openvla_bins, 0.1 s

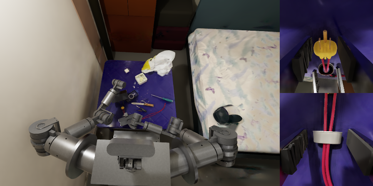R -148 226 1401, -32 -15 94, 92 -31 26, 47. L -184 127 1436, 13 75 65, 95 -28 13, 30. Camera 1398, 1 -40 -92

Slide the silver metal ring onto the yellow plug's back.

128 129 128 127 128 128 122 127 128 129 128 128 128 76
